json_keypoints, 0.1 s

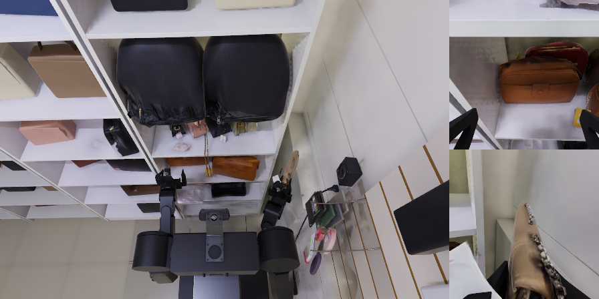R 339 -310 364, 89 -46 -2, -45 -88 13, 35. L 442 235 263, 94 1 -34, 1 -100 -1, 99. Camera -140 -46 1446, 51 1 -86, -2 -100 -2
{"right": {"points": [232.3, -254.5, 366.8, 351.3, -285.5, 360.2, 326.5, -333.7, 367.4]}, "left": {"points": [329.2, 233.2, 303.5, 442.6, 175.0, 262.3, 441.6, 294.1, 263.3]}}

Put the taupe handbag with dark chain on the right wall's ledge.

{"right": {"points": [263.6, -276.3, 352.1, 372.8, -326.5, 345.3, 363.2, -343.8, 348.3]}, "left": {"points": [329.3, 233.2, 303.6, 442.7, 175.1, 262.4, 441.6, 294.1, 263.4]}}
